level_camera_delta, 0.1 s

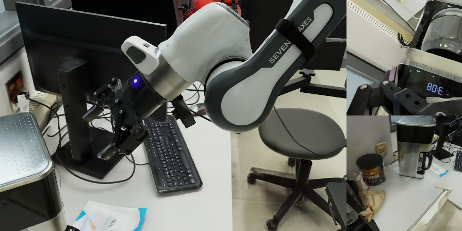R -152 402 567, -73 68 -7, 41 35 -84, 87. Camera 711, 0 53 85, 100 0 0

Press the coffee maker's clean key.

R488490503500499506500
